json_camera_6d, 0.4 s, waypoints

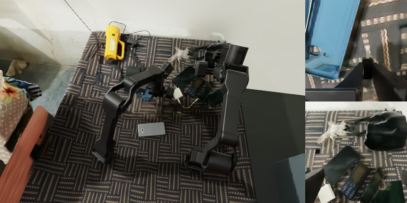R 269 -146 763, 4 -34 94, 100 10 -1, 86. L 21 -38 996, 1 35 94, 96 24 -10, 8. Camera 897, 2 -50 -87
{"right": {"position": [0.269, -0.146, 0.763], "rotation": [0.091, -0.934, -0.347, 0.995, 0.099, -0.007], "gripper": 0.086}, "left": {"position": [0.021, -0.038, 0.996], "rotation": [0.265, -0.904, 0.336, 0.964, 0.245, -0.102], "gripper": 0.008}}

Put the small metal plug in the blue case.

{"right": {"position": [0.270, -0.146, 0.763], "rotation": [0.091, -0.933, -0.347, 0.995, 0.100, -0.008], "gripper": 0.086}, "left": {"position": [-0.007, -0.088, 1.026], "rotation": [0.548, -0.803, 0.233, 0.834, 0.507, -0.218], "gripper": 0.001}}
